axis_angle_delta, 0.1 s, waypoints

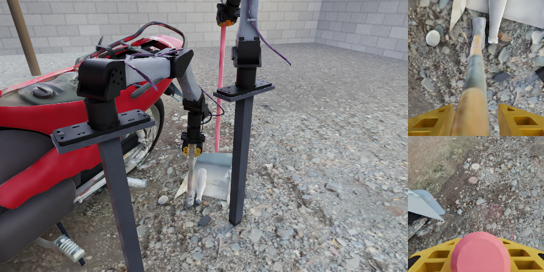R 379 -475 779, 70 -26 -67, -35 -94 -1, 23. L 218 -162 278, 2 9 -100, -66 -75 -8, 31. Camera -531 367 853, 69 -55 -47, -62 -78 0

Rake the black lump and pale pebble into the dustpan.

right position: 0.0 0.0 0.0; rotation: 0.22 -0.38 0.90 0.5; gripper: 0.0
left position: 0.3 -0.5 0.6; rotation: -0.82 -0.16 0.55 1.1; gripper: 3.2
